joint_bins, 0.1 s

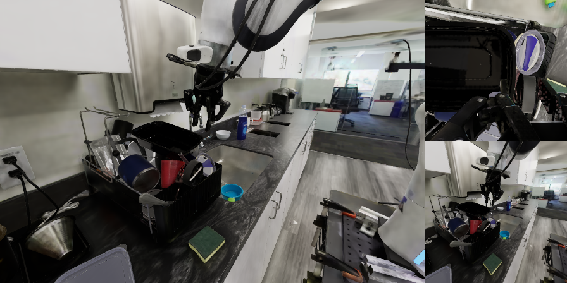R joints 14 -2 6 -123 -8 134 -77, 562 183 313, 26 -3 -96, -95 -19 -25, 40. Camera 247 570 441, 54 -77 -34, -82 -58 0

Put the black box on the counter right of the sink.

127 130 127 117 118 153 136 117
